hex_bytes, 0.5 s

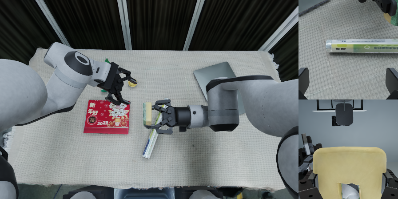R 4 657 187, -100 0 -2, 2 0 -100, 59. L -64 679 299, 73 67 -12, -28 13 -95, 85. Camera 849, 1 93 37, 100 -1 0

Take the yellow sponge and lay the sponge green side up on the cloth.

800800800800800800C769D2A1F77994AC066BA000
